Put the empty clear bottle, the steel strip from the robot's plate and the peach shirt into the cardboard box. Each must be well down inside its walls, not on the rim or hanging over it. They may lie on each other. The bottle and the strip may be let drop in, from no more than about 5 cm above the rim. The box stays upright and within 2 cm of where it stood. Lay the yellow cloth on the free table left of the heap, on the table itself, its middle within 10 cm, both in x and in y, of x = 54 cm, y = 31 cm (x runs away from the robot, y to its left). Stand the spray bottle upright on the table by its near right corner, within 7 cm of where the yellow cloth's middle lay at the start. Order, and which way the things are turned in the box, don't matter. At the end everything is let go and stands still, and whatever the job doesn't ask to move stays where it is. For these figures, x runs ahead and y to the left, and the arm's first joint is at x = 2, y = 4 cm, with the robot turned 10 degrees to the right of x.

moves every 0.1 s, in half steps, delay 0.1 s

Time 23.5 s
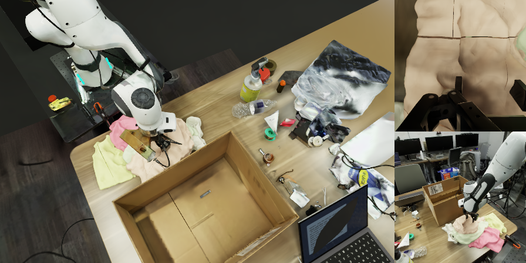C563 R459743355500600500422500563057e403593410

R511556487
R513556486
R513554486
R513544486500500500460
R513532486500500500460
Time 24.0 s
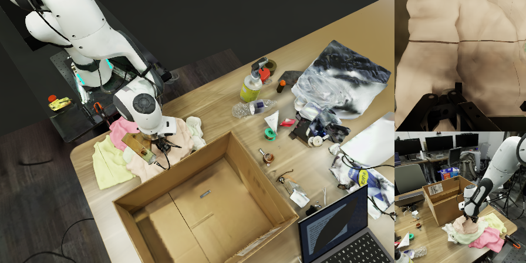C563 R459750355500600500422500563055e405597406

R511522487500500500460
R510520489500498500460
R506520492500498502466
R507520494500498502473
R505516495500500502474
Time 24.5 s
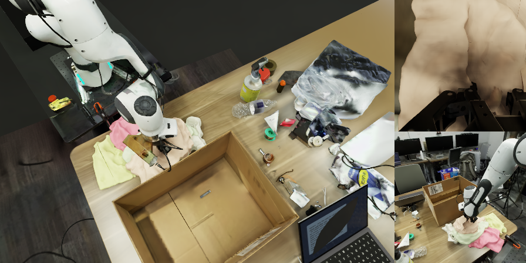C563 R460752354500600500422500563027e406598405

R503514497500500502474
R503514497
R503514497
R503514497
R503514497
R503496497
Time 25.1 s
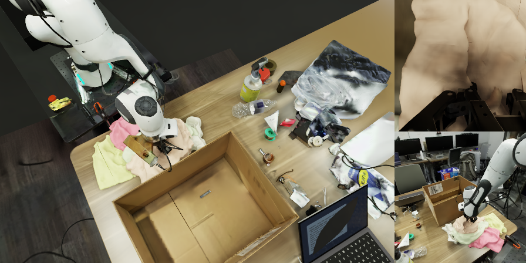C563 R460752354500600500422500563027e407599404

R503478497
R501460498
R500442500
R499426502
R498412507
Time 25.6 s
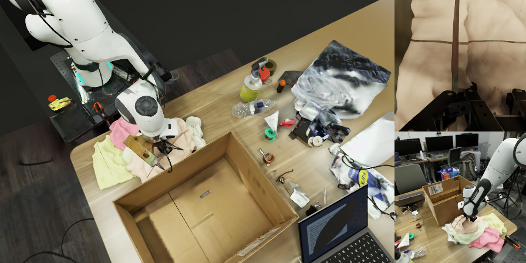C563 R461750352500600499422501563027e406598405

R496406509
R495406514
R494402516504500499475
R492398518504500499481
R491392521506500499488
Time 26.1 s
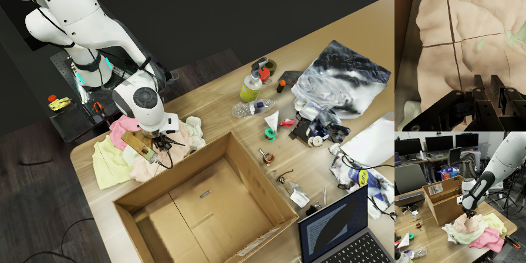C563 R462737350500600498422501563009e402593411

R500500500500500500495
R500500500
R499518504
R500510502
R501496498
